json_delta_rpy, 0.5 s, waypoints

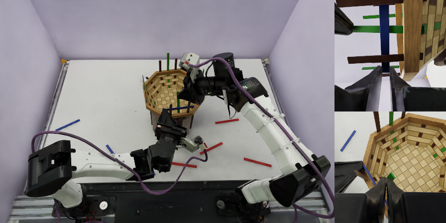R 294 -63 323, 34 82 -45, 92 -39 -1, 0. L 255 -16 265, 96 -27 -3, -2 6 -100, 10. Camera -169 -10 927, 55 -1 -84, -1 -100 1

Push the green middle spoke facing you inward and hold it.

{"right": {"position": {"x": 0.0, "y": 0.1, "z": -3.0}, "rotation": {"roll": -0.2, "pitch": 0.4, "yaw": 0.4}}, "left": {"position": {"x": -2.9, "y": -1.9, "z": 1.5}, "rotation": {"roll": -0.4, "pitch": -0.5, "yaw": 0.3}, "grip": 0.00}}
